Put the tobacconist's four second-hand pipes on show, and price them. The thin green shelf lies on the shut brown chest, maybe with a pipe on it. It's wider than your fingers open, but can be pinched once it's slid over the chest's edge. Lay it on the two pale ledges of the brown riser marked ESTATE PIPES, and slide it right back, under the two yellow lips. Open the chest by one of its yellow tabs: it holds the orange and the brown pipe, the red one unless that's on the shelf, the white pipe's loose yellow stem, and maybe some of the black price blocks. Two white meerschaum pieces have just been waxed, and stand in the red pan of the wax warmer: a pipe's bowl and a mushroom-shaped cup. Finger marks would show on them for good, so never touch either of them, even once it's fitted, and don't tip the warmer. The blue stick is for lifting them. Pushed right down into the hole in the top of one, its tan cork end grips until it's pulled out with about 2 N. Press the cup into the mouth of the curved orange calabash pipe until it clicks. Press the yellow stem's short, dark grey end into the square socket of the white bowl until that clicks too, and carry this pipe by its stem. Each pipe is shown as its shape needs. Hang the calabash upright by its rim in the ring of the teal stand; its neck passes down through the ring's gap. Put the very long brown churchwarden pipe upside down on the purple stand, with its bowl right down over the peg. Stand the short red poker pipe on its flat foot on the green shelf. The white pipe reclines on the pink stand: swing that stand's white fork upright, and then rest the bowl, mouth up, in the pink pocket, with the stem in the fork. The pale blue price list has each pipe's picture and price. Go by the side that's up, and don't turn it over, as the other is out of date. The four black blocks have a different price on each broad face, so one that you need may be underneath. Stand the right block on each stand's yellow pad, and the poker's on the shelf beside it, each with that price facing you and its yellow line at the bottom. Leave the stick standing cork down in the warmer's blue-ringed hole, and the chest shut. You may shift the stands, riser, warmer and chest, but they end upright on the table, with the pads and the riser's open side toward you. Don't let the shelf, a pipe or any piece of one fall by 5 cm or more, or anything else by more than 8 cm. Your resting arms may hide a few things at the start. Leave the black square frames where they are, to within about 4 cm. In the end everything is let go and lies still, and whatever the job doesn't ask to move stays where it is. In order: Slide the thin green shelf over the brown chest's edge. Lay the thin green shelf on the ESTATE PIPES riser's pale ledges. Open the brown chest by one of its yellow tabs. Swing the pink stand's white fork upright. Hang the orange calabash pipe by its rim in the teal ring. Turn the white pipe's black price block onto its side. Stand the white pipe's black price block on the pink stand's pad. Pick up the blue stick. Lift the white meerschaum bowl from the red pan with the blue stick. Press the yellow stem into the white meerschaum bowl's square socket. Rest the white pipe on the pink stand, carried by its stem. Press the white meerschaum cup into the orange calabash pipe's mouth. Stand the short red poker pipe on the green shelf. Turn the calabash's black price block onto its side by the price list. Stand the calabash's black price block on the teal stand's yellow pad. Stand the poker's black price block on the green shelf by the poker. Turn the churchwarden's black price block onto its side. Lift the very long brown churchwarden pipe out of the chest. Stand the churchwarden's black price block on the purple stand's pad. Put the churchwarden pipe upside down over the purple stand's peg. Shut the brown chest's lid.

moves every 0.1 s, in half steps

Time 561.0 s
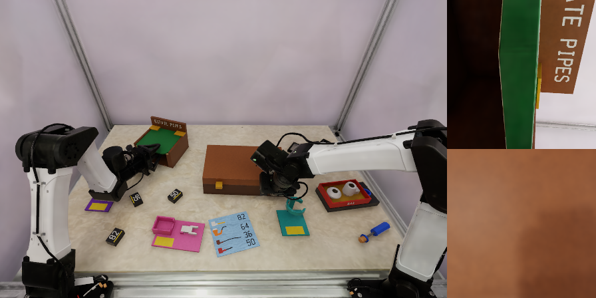C540 R541642371502588548600500497048 L439636414551508585502400508042

hold
R500500500500500500495 L493498488
R500500500500498500495 L486494475503502499500
R500500500500500500492 L478492458
